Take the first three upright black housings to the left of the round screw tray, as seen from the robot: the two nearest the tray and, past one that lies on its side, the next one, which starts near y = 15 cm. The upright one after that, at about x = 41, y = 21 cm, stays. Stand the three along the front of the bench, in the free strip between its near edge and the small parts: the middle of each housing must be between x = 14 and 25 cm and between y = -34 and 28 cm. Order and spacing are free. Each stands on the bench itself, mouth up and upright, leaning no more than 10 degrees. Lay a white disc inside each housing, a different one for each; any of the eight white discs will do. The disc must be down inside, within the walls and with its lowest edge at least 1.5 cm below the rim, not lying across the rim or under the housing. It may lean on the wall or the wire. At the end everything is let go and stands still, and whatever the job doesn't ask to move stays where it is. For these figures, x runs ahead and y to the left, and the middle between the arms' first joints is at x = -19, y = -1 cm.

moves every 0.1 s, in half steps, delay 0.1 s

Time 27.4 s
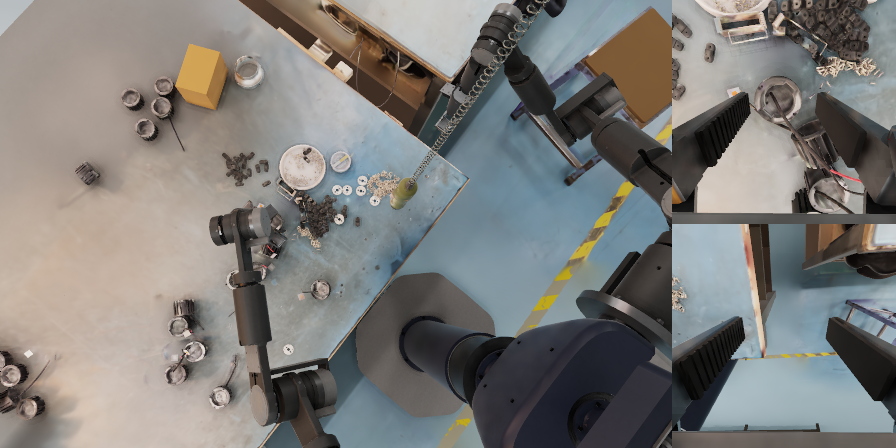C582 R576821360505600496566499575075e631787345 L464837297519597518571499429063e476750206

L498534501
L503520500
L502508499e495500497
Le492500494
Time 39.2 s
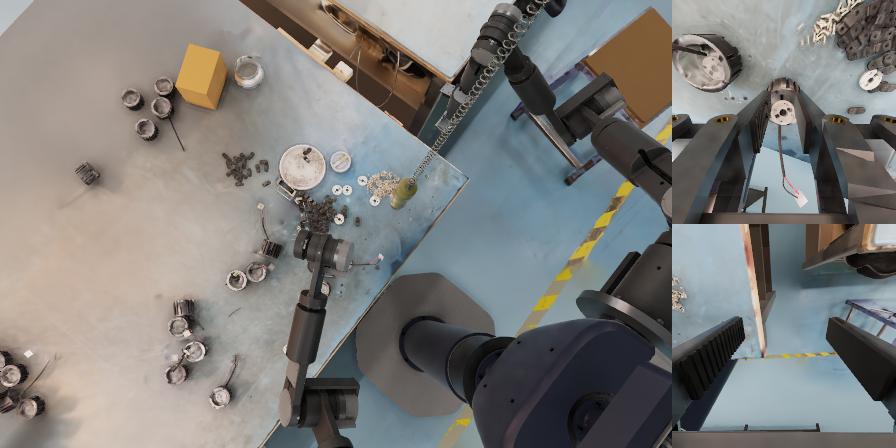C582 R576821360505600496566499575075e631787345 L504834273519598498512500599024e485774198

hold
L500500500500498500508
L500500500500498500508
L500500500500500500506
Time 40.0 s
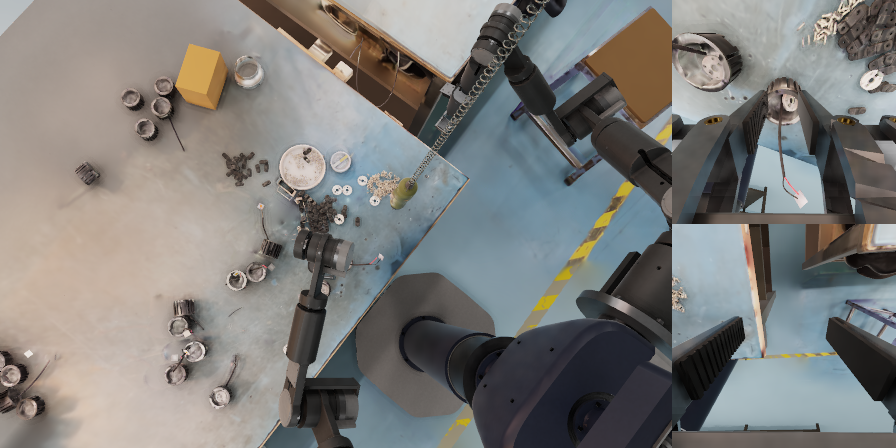C582 R576821360505600496566499575075e631787345 L505835273519598498512500599030e485773198

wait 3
L490490500500504500495
L482478500500506500495
L472472497500526503500
L461468496501548504500
L454470494502564506500e465442514
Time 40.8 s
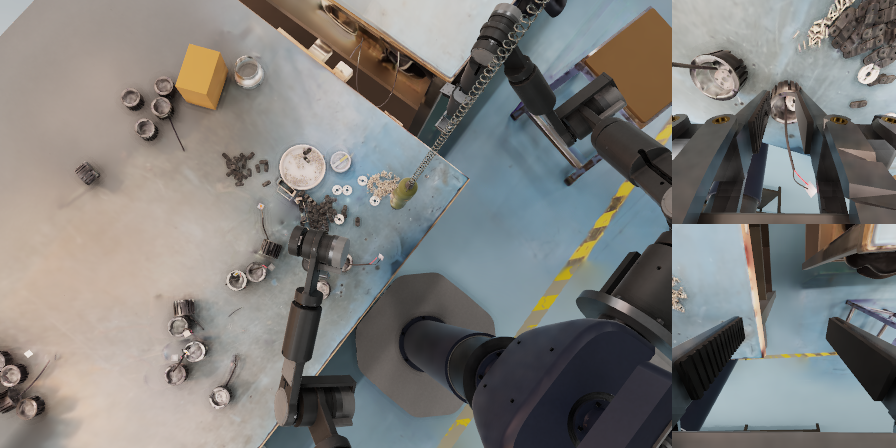C582 R576821360505600496566499575075e631787345 L500830273518598494533499594025e482768200

L454474491504576505500e468446511
L450474487502578506500
L453472487504578505500
L452470480507576505500
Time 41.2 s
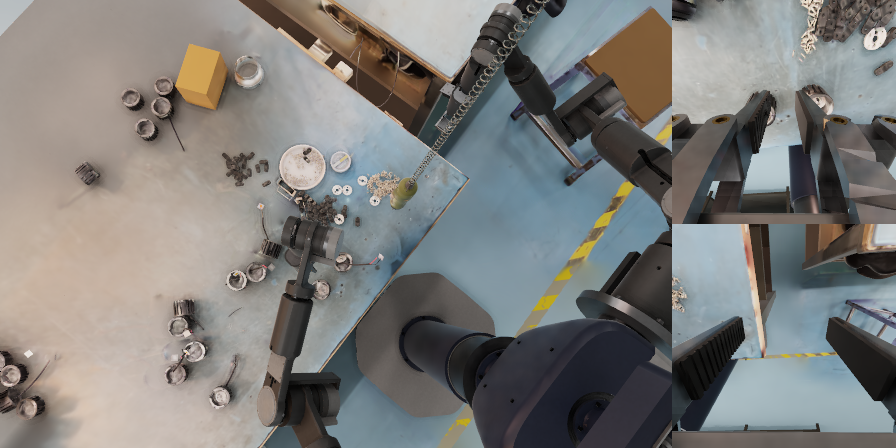C582 R576821360505600496566499575075e631787345 L491825270510599488582498557025e476760201

L451468473505574506500e478498482
L453468469505574503500e479506478
L460470471506574501500
L453468466506574501500
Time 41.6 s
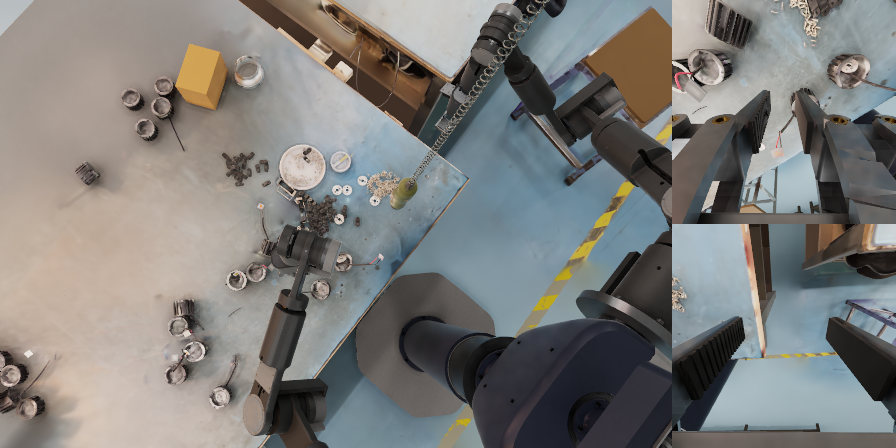C582 R576821360505600496566499575075e631787345 L482818264501599490600499500025e470757197

L452468464506574501500
L450474468506574501500e475514464
L451484473504576499500e483524464
L464510488506576495500
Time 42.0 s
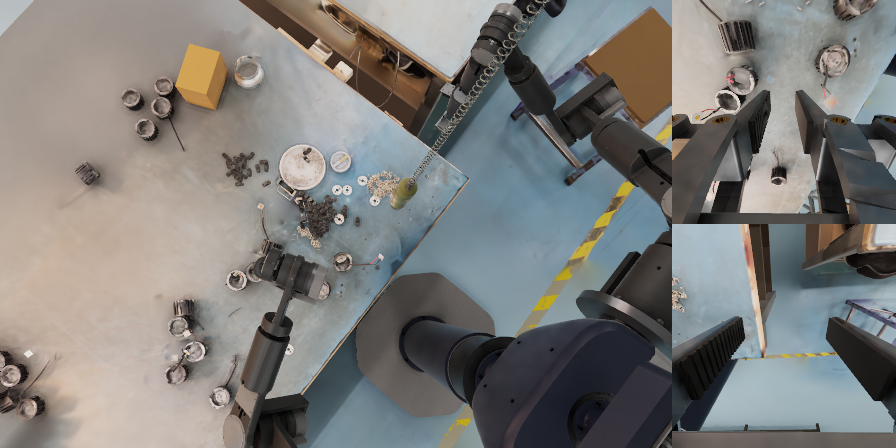C582 R576821360505600496566499575075e631787345 L472811258497600494582500442025e462756189

L459526495505576496500
L458538496503576497500e493520472
L459542500503574497500e501530479
L474544500501564494500
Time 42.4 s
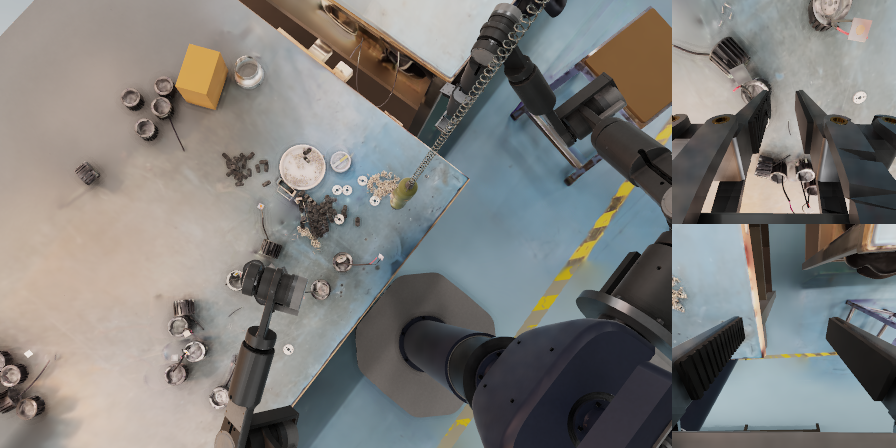C582 R576821360505600496566499575075e631787345 L464818258498600500532500405025e459759183

L473536499500556497500
L477524498499538498500e507516496
L485516497499522498500e515522503
L501510504500510497500
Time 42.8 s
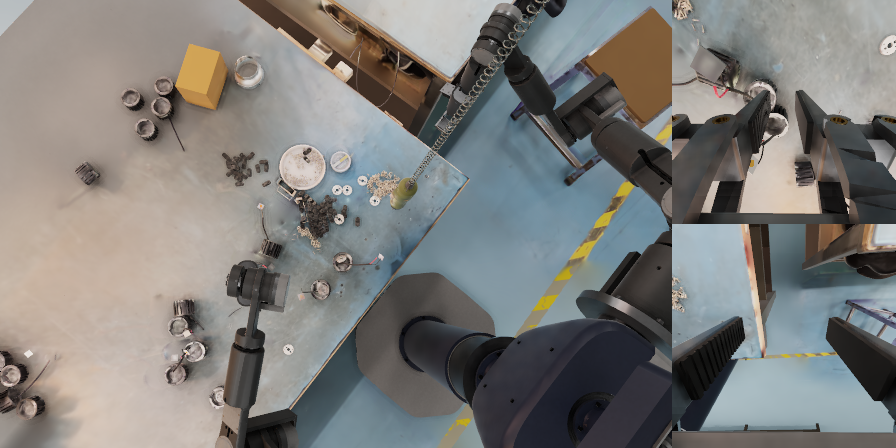C582 R576821360505600496566499575075e631787345 L459824258500600500501500400025e459761181

hold
hold
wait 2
L498508504
L495516507
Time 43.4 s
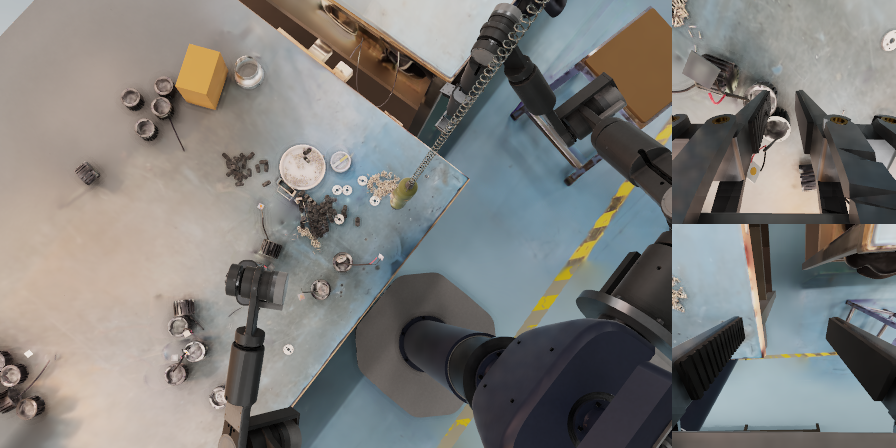C582 R576821360505600496566499575075e631787345 L459825258500600500501500400025e461763181

L487532513
L480548519e524522514
L487550513e527530511
L504548507
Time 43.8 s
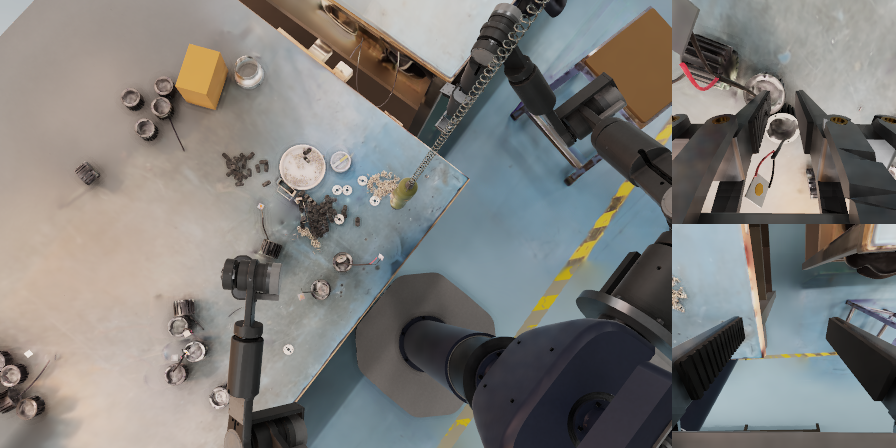C582 R576821360505600496566499575075e631787345 L455833262500600500500500400025e463765183

L503534503
L502522499
L502510499
hold
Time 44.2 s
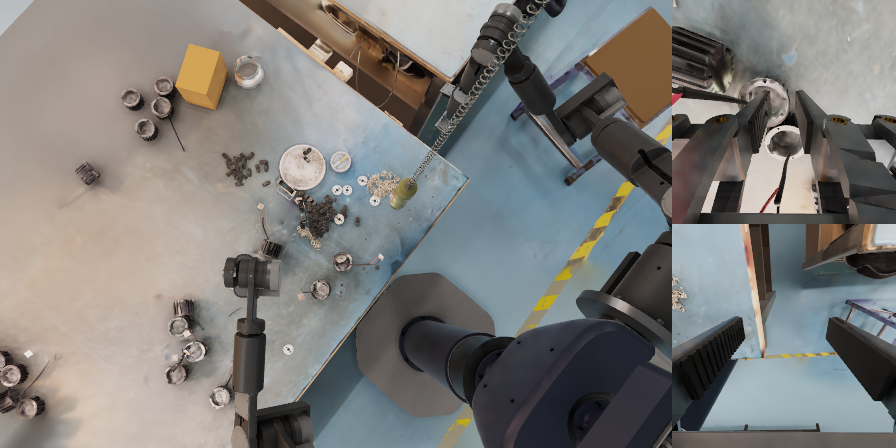C582 R576821360505600496566499575075e631787345 L455838262500600500501500400025e465767183

hold
hold
L500500500500500500476
L500500500500500500476
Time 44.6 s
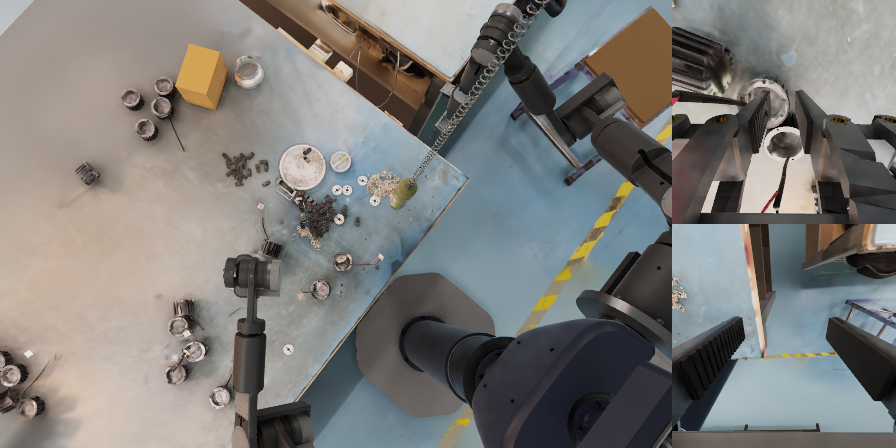C582 R576821360505600496566499575075e631787345 L455838262501600500501500400013e465768183

L500500500500500500488
L500500500500500500493
L500500500500500500493
L500500500500500500493
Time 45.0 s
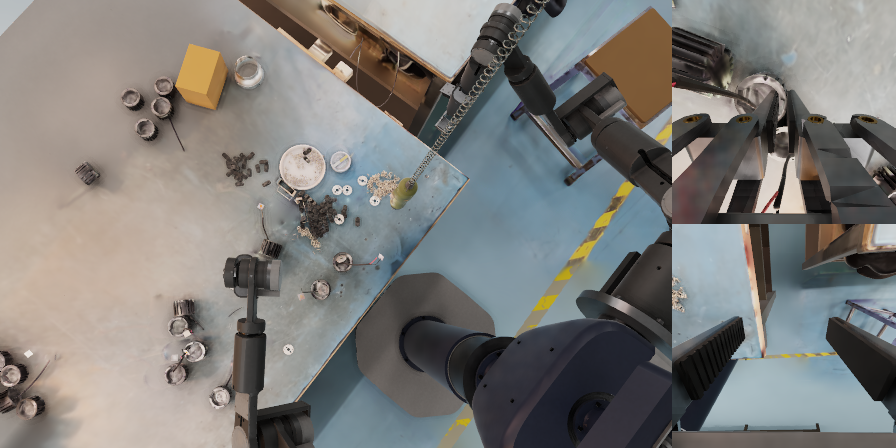C582 R576821360505600496566499575075e631787345 L455838262500600500501500400008e465767183

L502484499
L500470497
L515464472501514502493
L532462445501528502493
L544482422501538502493e495546437
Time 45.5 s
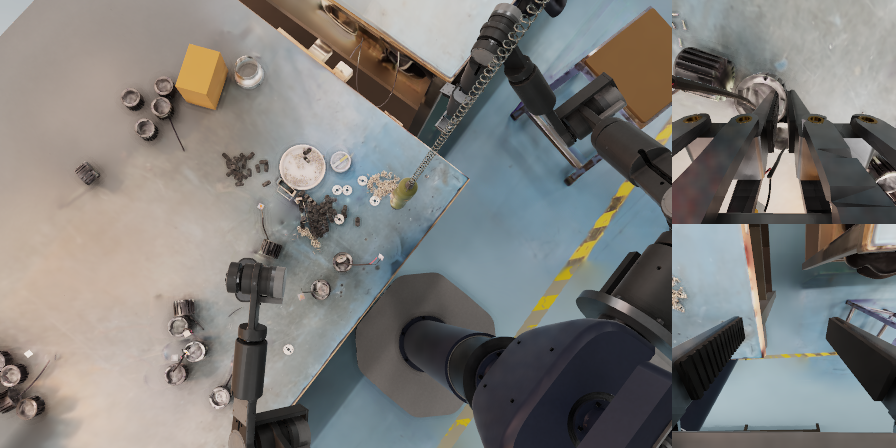C582 R576821360505600496566499575075e631787345 L459831256500600500490500401008e463770178

L556504404500544500493e503562422
L563514401500544497493
L556512404502542499493
L538526430500530500493
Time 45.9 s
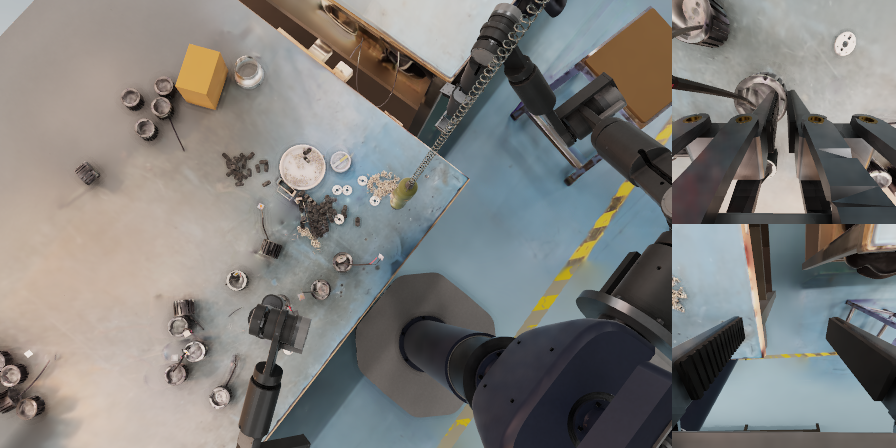C582 R576821360505600496566499575075e631787345 L472832237500600501457501410008e463779164

L523540455498516501493e524544460
L512534477498508501493e530540480
L513528494
L504514499
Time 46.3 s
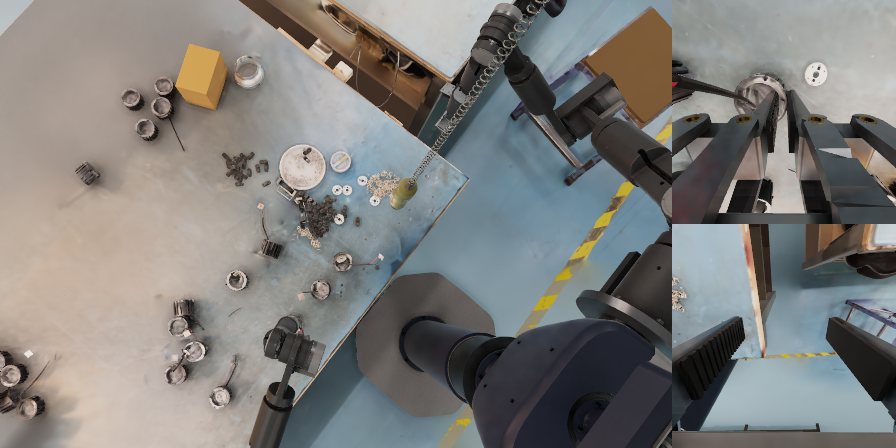C582 R576821360505600496566499575075e631787345 L475839230499600500450500414008e465785157

hold
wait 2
L499502498499500498517
L500502500499500498517
L500502500500498500515
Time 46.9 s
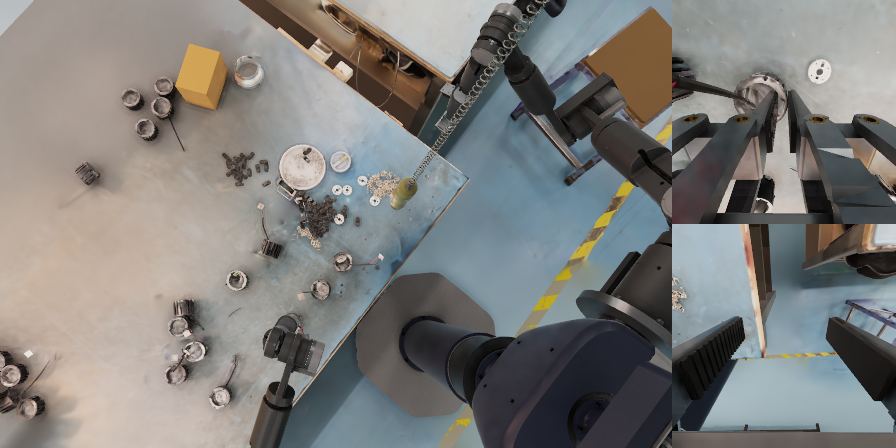C582 R576821360505600496566499575075e631787345 L475839231500600499450499413021e466785157

hold
hold
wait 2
L500486500
L500472500
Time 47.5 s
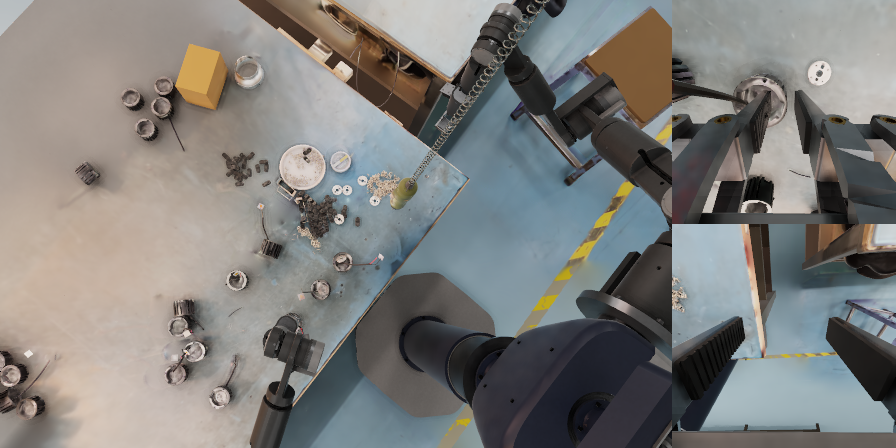C582 R576821360505600496566499575075e631787345 L475839230500600499450499413023e466785157

L492472484498486494500
L486476467495474488500e504508489
L478496461496464485500e510518474
L475512464497456487500
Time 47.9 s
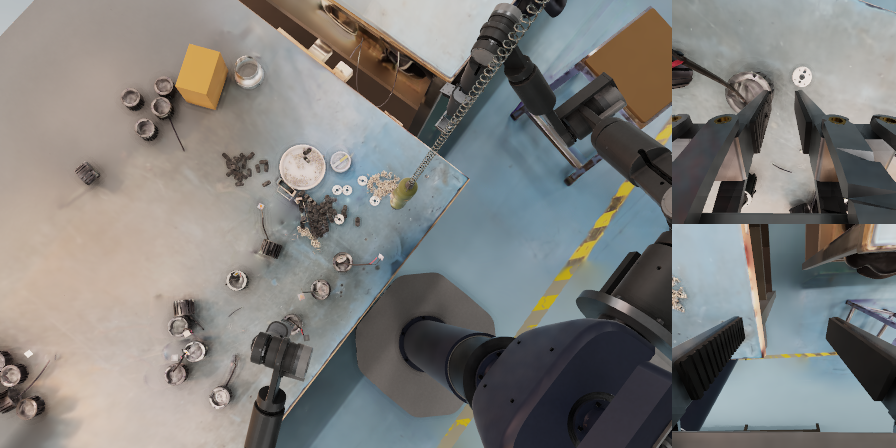C582 R576821360505600496566499575075e631787345 L473834225507600498466500406023e466786155

L484520469497468490500
L496518483498482491500
L498510491499492496500
L500504497
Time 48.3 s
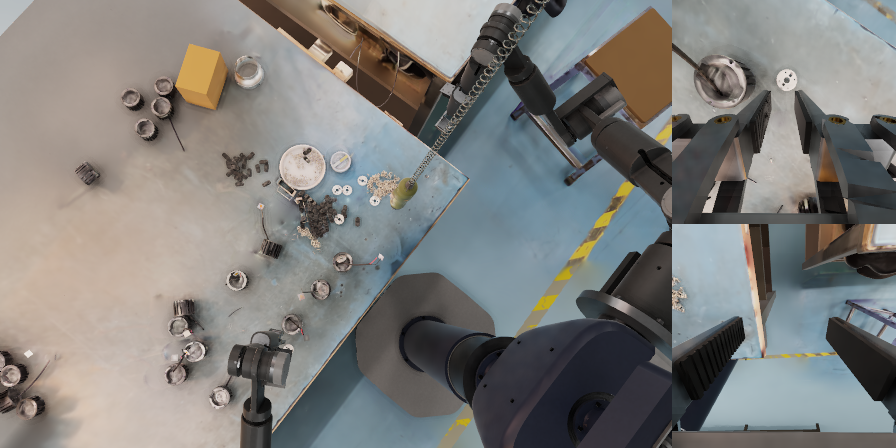C582 R576821360505600496566499575075e631787345 L471837220514599498482500402023e467788151

hold
hold
hold
L510510497500498500515
L521520493500498500515
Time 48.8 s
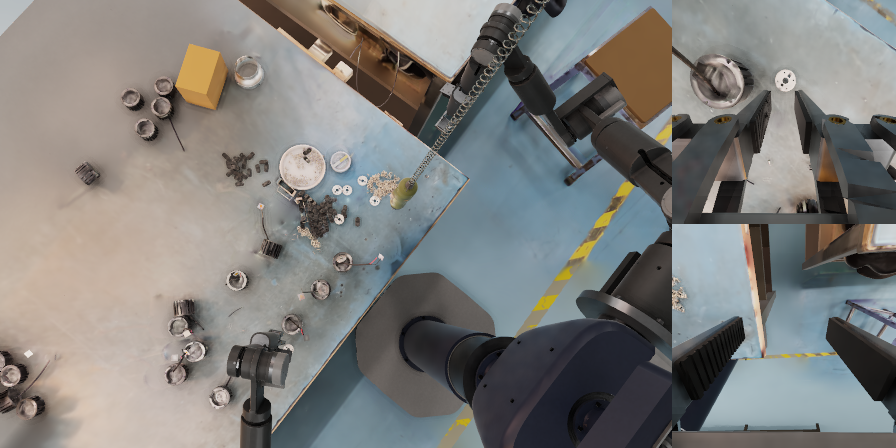C582 R576821360505600496566499575075e631787345 L471838220514599498483500401028e468789150

L529528491500500500510
L530532493
L521528493
L509522495
